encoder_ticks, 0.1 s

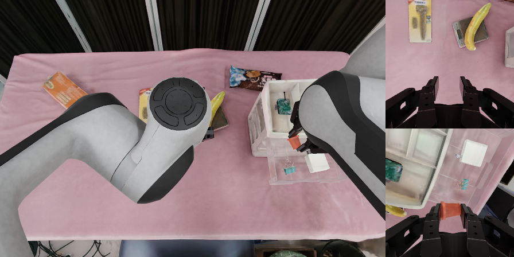R joints 23 -15 -30 -135 -2 115 17, 433 -294 273, -11 11 -99, -92 -39 6, 30. L joints -18 -10 -15 -137 7 137 -85, 440 -13 263, 21 1 -98, 4 -100 -1, 34. Camera 234 -35 849, 37 0 -93, 0 -100 0
2307,1879,1710,512,2026,3358,2245,30,1845,1937,1878,485,2122,3612,1084,34

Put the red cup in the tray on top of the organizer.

2307,1885,1709,533,2013,3325,2244,0,1845,1937,1878,485,2122,3612,1084,34
